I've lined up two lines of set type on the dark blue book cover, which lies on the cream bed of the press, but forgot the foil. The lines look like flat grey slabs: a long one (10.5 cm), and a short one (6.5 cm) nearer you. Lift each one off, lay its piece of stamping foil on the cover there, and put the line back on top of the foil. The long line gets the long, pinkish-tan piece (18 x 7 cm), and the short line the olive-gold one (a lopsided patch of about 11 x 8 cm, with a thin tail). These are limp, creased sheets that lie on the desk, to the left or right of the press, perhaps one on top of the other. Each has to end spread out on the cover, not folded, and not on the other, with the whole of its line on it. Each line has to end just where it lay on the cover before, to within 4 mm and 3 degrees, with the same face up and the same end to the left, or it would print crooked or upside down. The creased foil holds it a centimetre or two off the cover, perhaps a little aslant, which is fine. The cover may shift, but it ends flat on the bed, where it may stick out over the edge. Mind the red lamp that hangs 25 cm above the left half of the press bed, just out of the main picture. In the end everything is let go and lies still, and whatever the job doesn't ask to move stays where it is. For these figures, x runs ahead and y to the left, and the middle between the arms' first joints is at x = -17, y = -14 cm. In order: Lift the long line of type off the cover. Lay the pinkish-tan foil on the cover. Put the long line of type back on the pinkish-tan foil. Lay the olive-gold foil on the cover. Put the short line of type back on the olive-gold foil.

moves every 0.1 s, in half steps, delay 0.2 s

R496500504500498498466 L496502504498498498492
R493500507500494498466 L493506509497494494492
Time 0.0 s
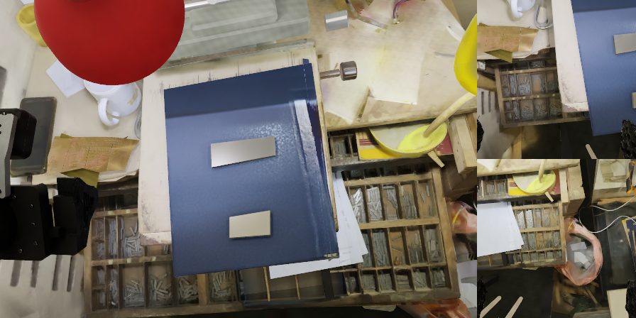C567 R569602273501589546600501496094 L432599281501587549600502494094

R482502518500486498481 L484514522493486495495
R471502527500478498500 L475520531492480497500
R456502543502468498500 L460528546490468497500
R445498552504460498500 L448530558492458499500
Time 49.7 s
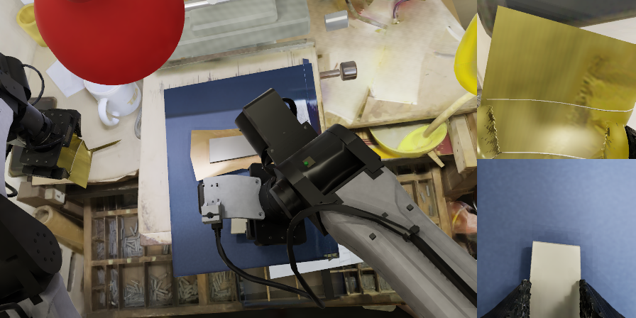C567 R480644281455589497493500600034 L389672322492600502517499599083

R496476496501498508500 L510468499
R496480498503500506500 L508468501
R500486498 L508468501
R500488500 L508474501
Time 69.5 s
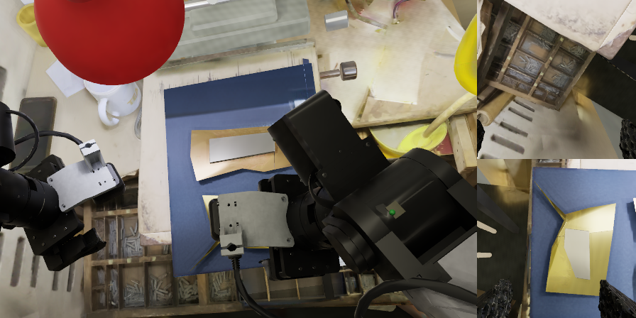C567 R487625270447585502492493599059 L421637283507600504553500415093

R571490412492498499500
R568498419490500497500
R562504419490500497500
R555510424487500495500
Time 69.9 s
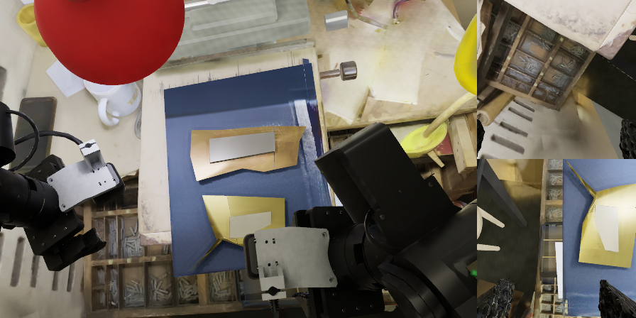C567 R497622260448586502492493599059 L421637283507600504553500415093

R551514428487500495500
R542512439488500497500
R537512446490500497500
R533510450490500497500
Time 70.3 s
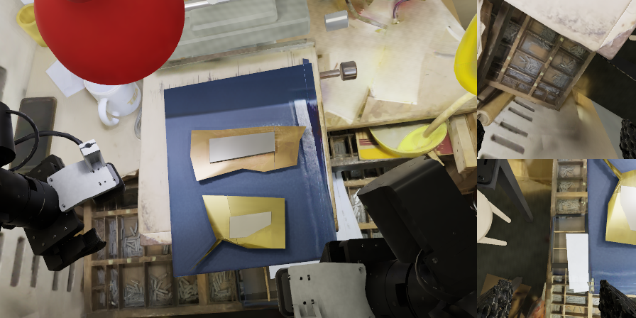C567 R504622253449586501492494600059 L421637283507600504553500415093

R529510453490500497500
R528510455490500497500
R526510457490500499500
R524510461490500499500
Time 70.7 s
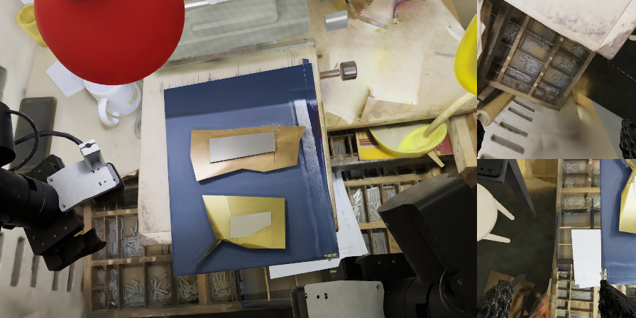C567 R507623249450587500492495600059 L421637283507600504553500415093

R524510461490502499500
R522510460490500499500
R520510460490500499500
R516508464490500499500
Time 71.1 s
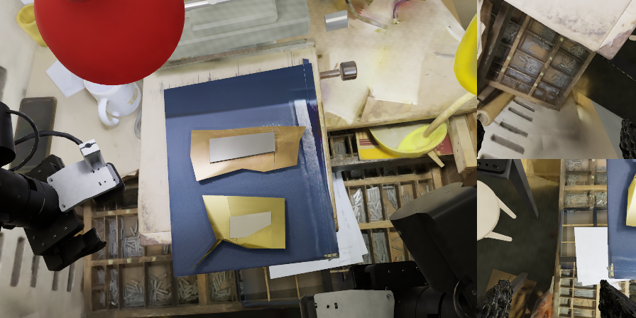C567 R509623247450587500492495600059 L421637283507600504553500415093

R515508468492502499500
R513508471490502499500
R513508473492502499500
R511508475492502499500
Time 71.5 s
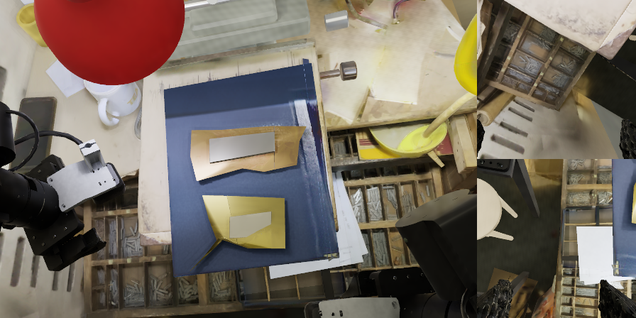C567 R510623246451587499491496600059 L421637283507600504553500415093

R511508475492502499500
R510506477492502499500
R507504485494502501500
R503504492
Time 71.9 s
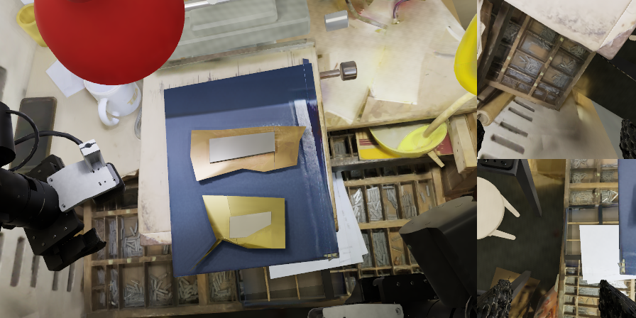C567 R511623244451587498491497600059 L421637283507600504553500415093

hold
hold
hold
hold
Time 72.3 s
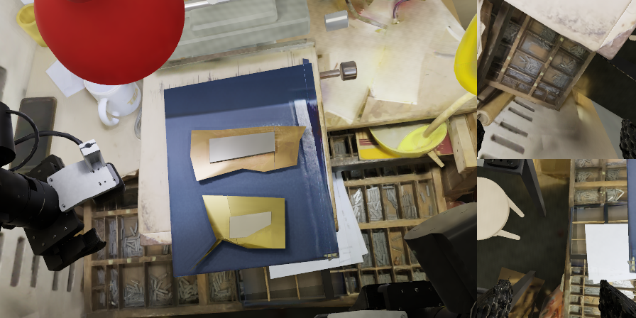C567 R511624242451587497492499600059 L421637283507600504553500415093

hold
hold
hold
hold
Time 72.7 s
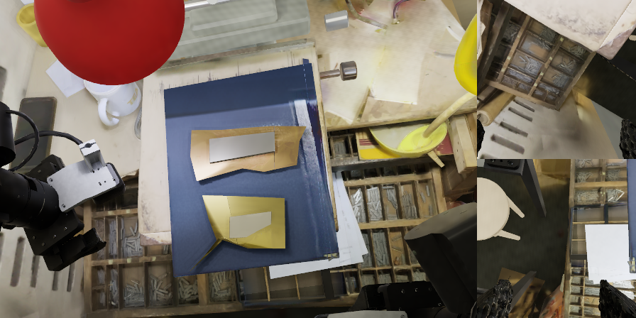C567 R511624242451587496492499600059 L421637283507600504553500415093

hold
hold
hold
hold
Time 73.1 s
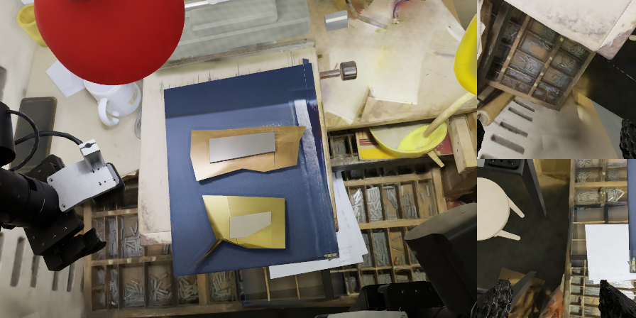C567 R511624242451587496492499600059 L421637283507600504553500415093

hold
hold
hold
hold
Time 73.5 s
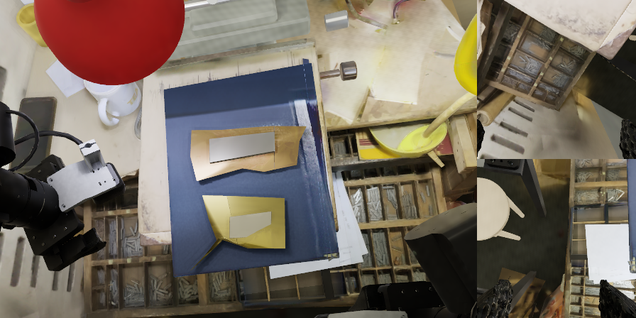C567 R511624242451587496492499600059 L421637283507600504553500415093

done
